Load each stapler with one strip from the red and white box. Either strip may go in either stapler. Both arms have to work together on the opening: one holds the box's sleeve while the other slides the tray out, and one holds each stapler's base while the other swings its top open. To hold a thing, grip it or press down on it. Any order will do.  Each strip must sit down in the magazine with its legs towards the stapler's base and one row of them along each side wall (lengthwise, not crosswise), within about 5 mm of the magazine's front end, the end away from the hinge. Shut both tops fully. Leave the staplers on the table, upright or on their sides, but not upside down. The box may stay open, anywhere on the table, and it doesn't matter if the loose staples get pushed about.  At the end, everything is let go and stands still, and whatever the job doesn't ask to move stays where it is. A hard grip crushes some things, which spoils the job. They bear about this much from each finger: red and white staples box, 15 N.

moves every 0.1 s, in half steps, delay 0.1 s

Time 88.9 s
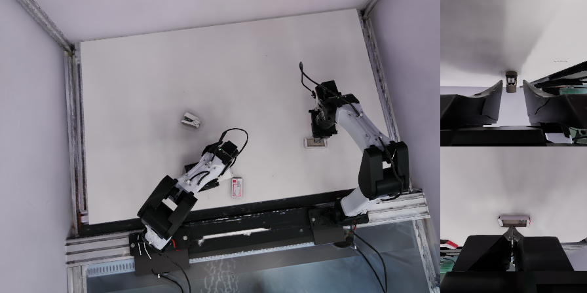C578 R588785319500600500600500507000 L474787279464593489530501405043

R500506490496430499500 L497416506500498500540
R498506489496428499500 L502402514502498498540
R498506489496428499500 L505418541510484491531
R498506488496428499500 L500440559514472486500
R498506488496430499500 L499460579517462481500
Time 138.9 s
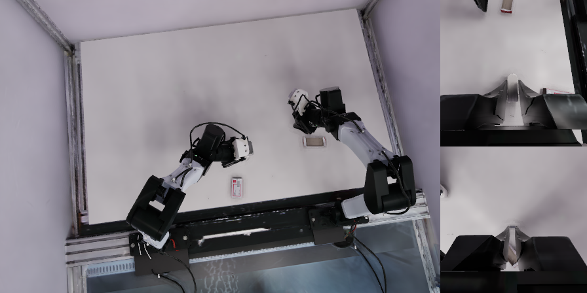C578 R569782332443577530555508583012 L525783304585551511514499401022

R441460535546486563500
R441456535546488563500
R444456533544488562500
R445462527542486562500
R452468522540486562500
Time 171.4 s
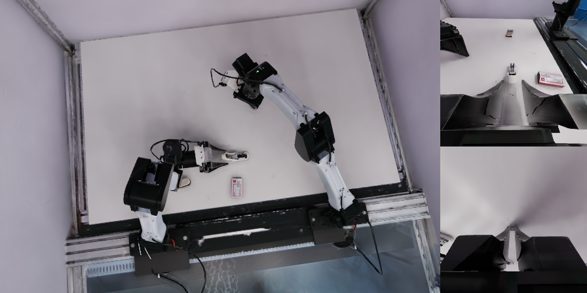C578 R533790352487599505544501590011 L509780301599509513513498401037

R500490502
R500486502
R500480500
R498476502
R506454491
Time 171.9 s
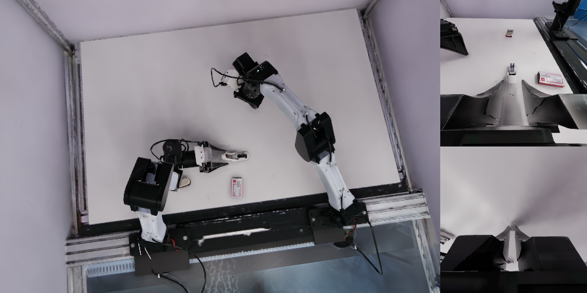C578 R533788352487599505544501590011 L509780301599509513513498401037

R516436478
R515434462505494507500
R513442449508488515500
R499468443514480527500
R478488452520472538500
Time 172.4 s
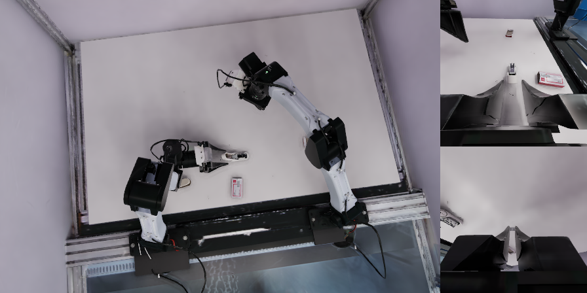C578 R538776345485599507543500590011 L509780301599509513513498401037

R459502457525466547500
R446506460528462551500
R439502463532462554500
R437498463531460556500
R437492465533460556500
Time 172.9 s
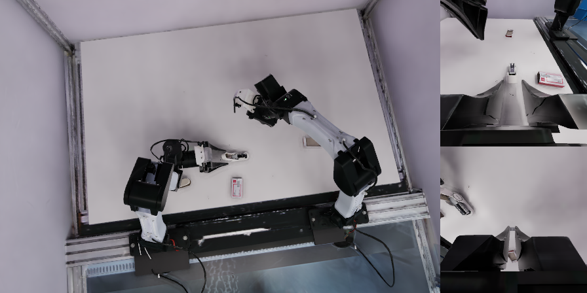C578 R538774332463592514530497595011 L509780301599509513513498401037

R437490463533460556500
R440488459533460556500
R440486458531458556500
R441484456531458556500
R441482454533458556500
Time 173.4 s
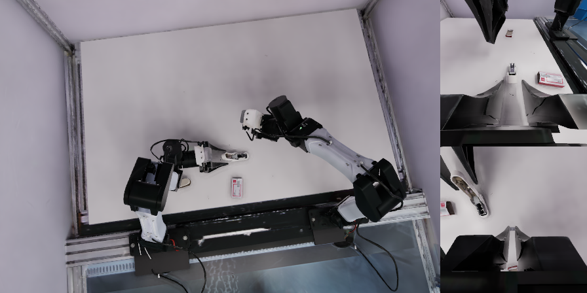C578 R534774321437576518515488598011 L509780301599509513513498401037

R444480448533458556500
R444476446533458556500
R446472446535458557500
R448470449533460554500
R456472460527466543500
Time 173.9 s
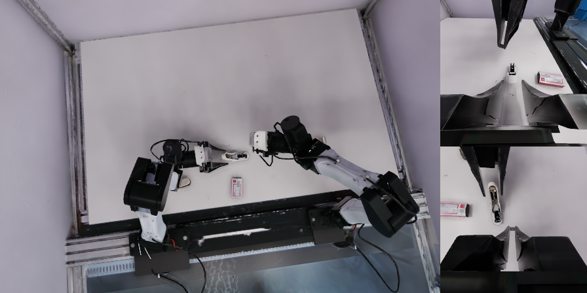C578 R530773310417553514502476597011 L509780301599509513513498401037

R459474467526470539500
R464478472524474537500
R472490473518478527500
R478504476511482518500
R481514483506486511500
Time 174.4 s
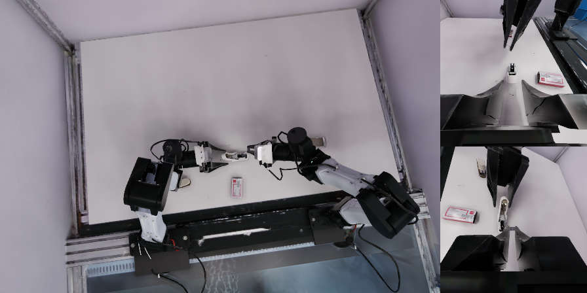C578 R526770305407535510496464593011 L509780301599509513513498401037

R485524481503488507500
R489534480499490504500
R489534480500492502500
R489536480500492502500
R491532482500492502500
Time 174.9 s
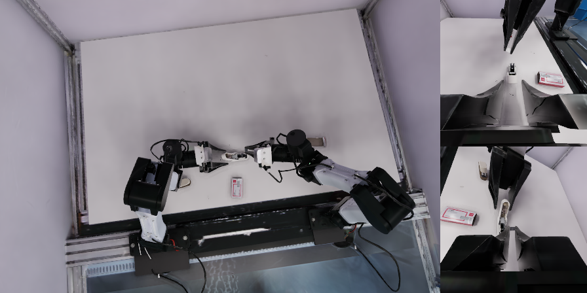C578 R524772304406532508495461592011 L509780301599509513513498401037

R494528487498494502500
R496522489
R496518489
R496520487
R498522488
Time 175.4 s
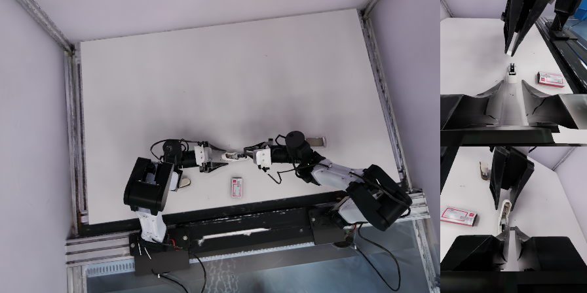C578 R523773304405531508494460591011 L509780301599509513513498401037

R498520488
R498512489
R495500493
R497496495
hold
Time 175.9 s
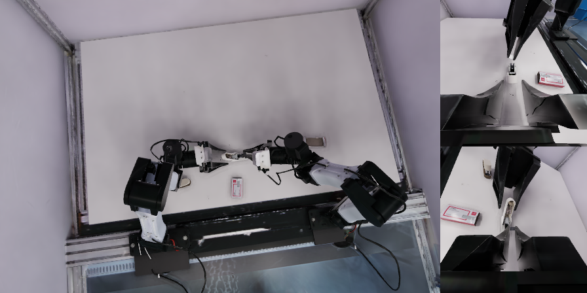C578 R523775302405532505492461592011 L509780301599509513513498401037

hold
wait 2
R500508500
R500514500
R500518500
R498520500
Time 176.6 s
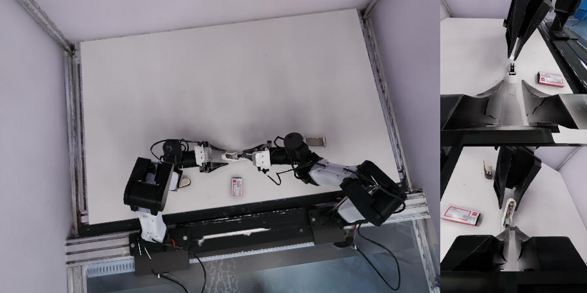C578 R523776302405532505492462592011 L509780301599509513513498401037

R496518499
R496514501
R495508503
R497502506
R497496506
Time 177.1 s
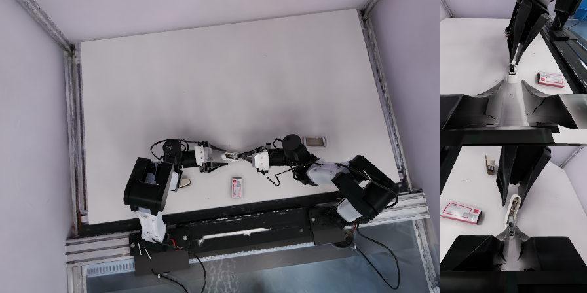C578 R523780301405532504491463593011 L509780301599509513513498401037

R499498506
R499500504
R499500504
hold
R501502504
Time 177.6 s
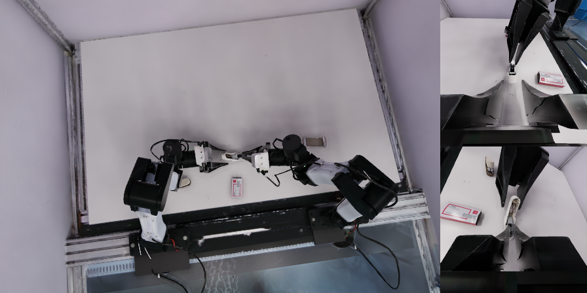C578 R522779301405531504491462592011 L509780301599509513513498401037

R501502504
R501502504
hold
hold
hold
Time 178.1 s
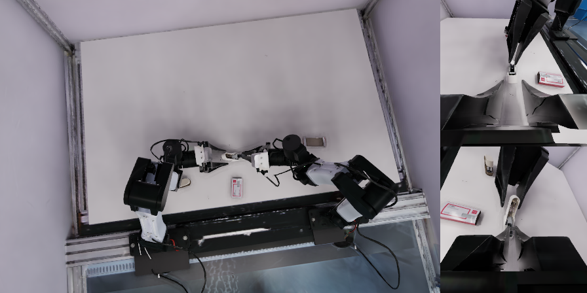C578 R522779302405531505492462592011 L509780301599509513513498401037

hold
R500502500
R500506500
R500508500
R500508500
R500506500
R500504500
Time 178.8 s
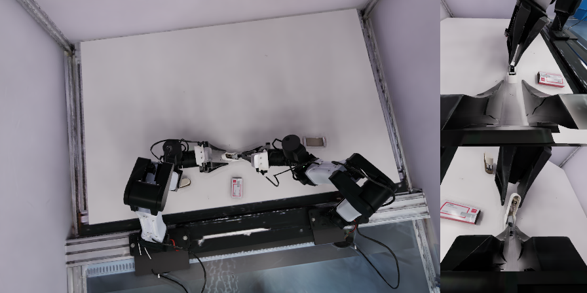C578 R522781302405532505492462592011 L509780301599509513513498401037

hold
hold
hold
hold
hold
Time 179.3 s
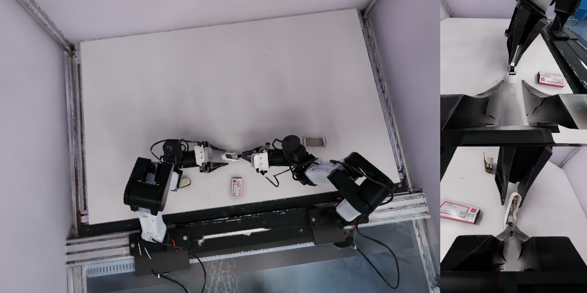C578 R522781302405532505492462592011 L509780301599509513513498401037

hold
R498500498
R496500497
R497502495500498500500
R495502493
R495500493
R495500491500496500500
R497500493
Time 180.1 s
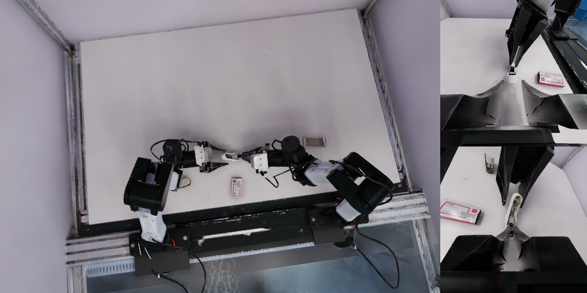C578 R522782301405532504492462592011 L509780301599509513513498401037

R499502496
R498502498490498500500
R498502500477496502500
R497502504467496503500
R495500503459494503500
R499500508455496503500
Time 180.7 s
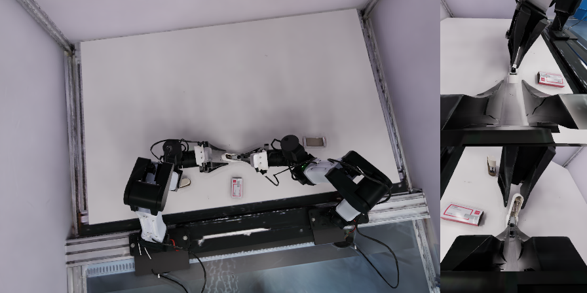C578 R521782300405531501491468594011 L509780301599509513513498401037

R501502506451496502500
R501502504451496502500
R501502504451496502500
R502502502463496502500
R502502500474496500500
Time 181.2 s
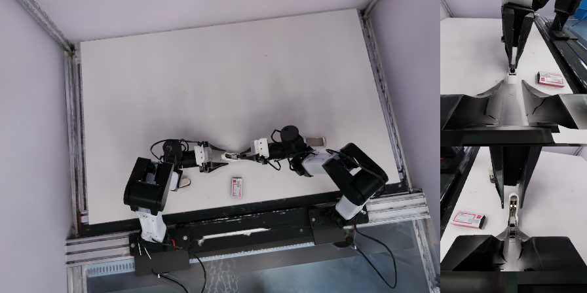C578 R521782302404527493491492599011 L509780301599509513513498401037

R502500500484496499500
R502500498488498498500
R502502500490498498500
R502500502492498499500
R502500502492498499500
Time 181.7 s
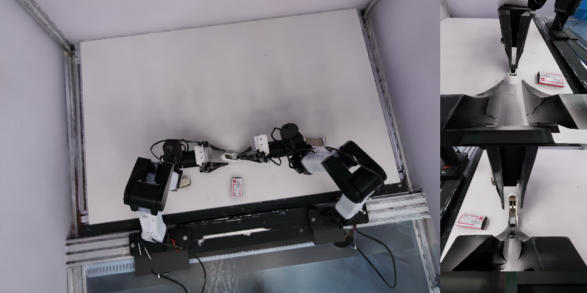C578 R521782302404526491490498599011 L509780301599509513513498401037

hold
hold
hold
hold
hold
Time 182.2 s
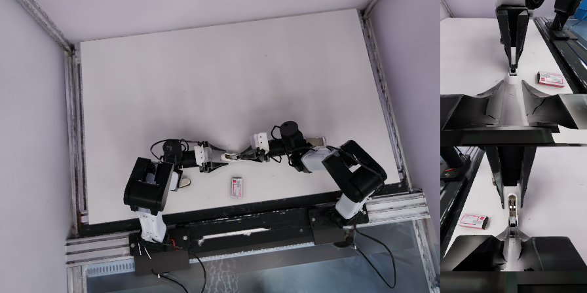C578 R521782302404527489489502599011 L509780301599509513513498401037

R502502500502500500514
R500502500502500500506
R500500502
R500498502
R500496502
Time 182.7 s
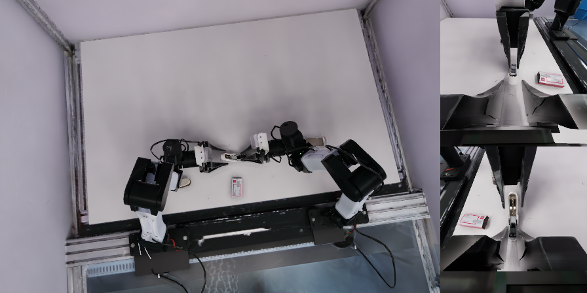C578 R521783302404527489489503599018 L509780301599509513513498401037

R499496504
R500496502
R500496502
R500496502
R499490504
R497482504
R497476504
R495470503
R507454505
R519442505
R542440515502506500500 L502496500
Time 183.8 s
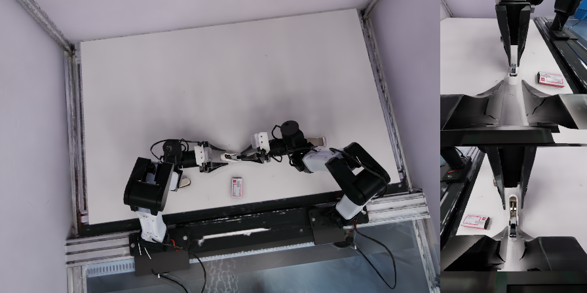C578 R522780302404527489490502599018 L509780301599509513513498401037

R558446520502508500500 L502494500
R573468522498512498500 L502490500500502500500
R582490520494516497500 L502488502
R574502508492512497500 L502486502
R574506504492512497500 L504482503502504500500
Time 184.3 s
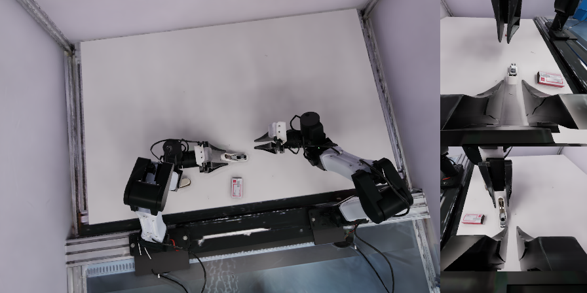C578 R534770311403526503502499600018 L509780301599510513513497401037

R574500506494512499500 L503478505
R568498505496512499500 L503480505504506499500
R572498508496512499500 L505482505504504499500
R566500505496510499500 L505484505504504499500
R562500504494510501500 L505484505504504499500
